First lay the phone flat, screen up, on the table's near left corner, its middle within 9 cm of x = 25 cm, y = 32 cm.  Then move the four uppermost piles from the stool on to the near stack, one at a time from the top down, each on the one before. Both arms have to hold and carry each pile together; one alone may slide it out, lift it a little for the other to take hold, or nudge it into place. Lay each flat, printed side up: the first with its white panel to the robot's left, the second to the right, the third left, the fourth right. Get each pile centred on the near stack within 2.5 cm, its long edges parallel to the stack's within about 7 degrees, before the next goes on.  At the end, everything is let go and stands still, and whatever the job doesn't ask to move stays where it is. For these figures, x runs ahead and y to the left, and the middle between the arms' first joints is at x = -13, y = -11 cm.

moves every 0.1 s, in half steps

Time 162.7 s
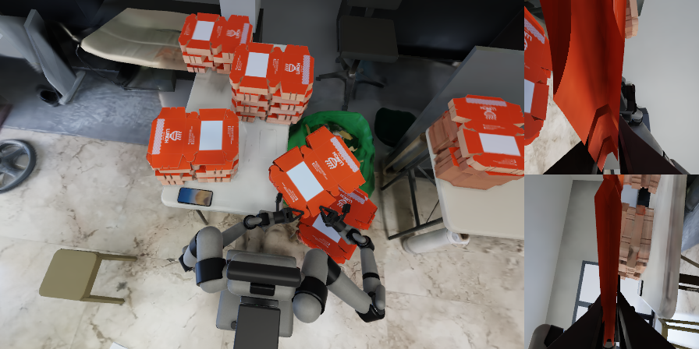C565 R570788341427481566490598517010e600752237 L552787333598507520510402485010e434770279

R427474516502490500491e490514505 L424470540504496502491
R455480511502494500491 L450478536506496501491
R455482509500494500491 L449478534506496501491
R441478510500494502491 L437472535504496502491
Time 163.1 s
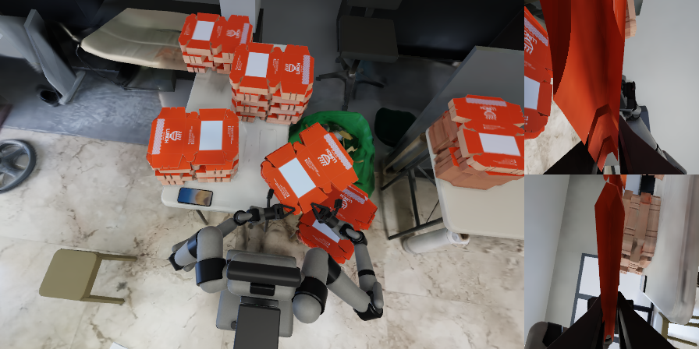C565 R560784343423481561490598518010e599753238 L541783336598508519511402484010e425765280

R429470516504494502491 L424466540506496501491
R455480511 L451476533506496501491
R457478509500496502491 L453474533506496501491
R445472512500496502491 L441466535506496503491
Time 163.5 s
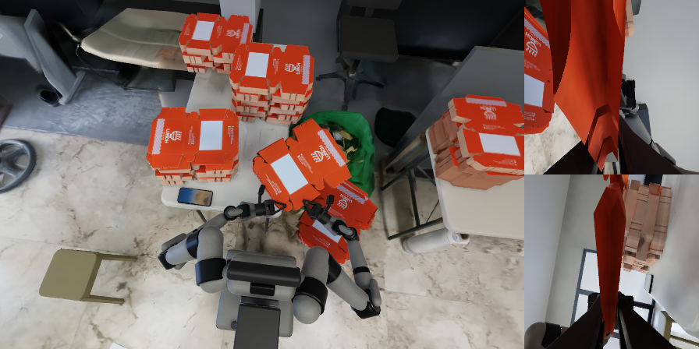C565 R549780346422479559489597520010e598755240 L531779339598508518511402483010e417758280

R433462515502496502491 L428458540508498503491
R457474511 L453470533506496501491
R459476509500498502491 L455472531506496503491
R445472512500498504491 L443464534504496504491
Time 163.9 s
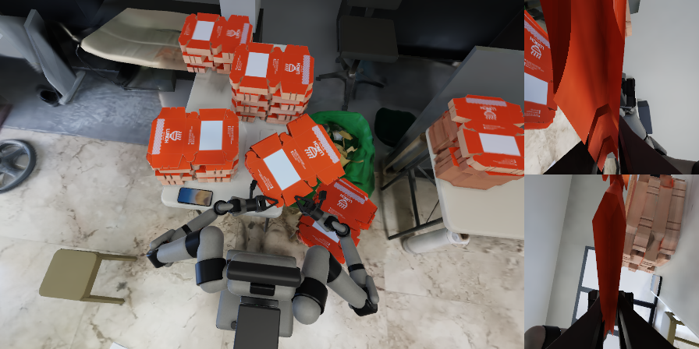C565 R541775348421478557488597521010e597757241 L523774341598509516512402481010e411750281

R433460515e479526514 L432454540506498503491
R459472511 L455468533506496501491
R457476509500498502491 L455472531506496501491
R443474514 L441466535504496502491
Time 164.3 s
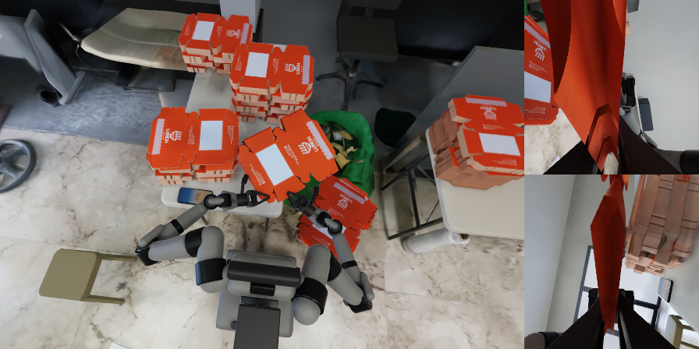C565 R532769351421476556487597523010e594760244 L513768344598510515513403480010e404740283

R431466518 L430460538506496503491e467408508
R457474511502498502491 L455472531506494503491e479432508
R455480511 L453478531504494502491
R441482514498500500491 L438478537
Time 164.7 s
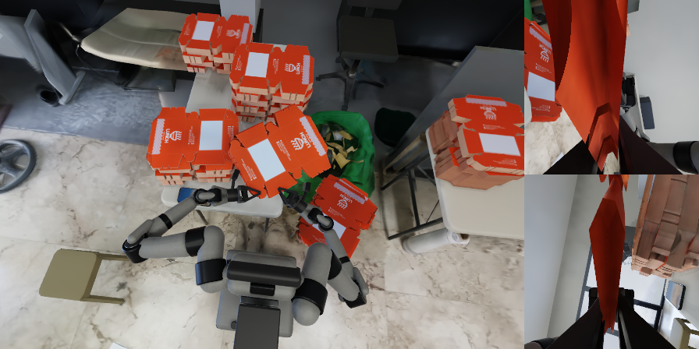C565 R522764354421474556485596523010e591763247 L503763347598512514515403479010e400726284

R428476520 L424474540
R453482511 L451482533
R453488511496500498491 L449486534500494500491
R437490515494500499491 L434486537498492498491e500446504
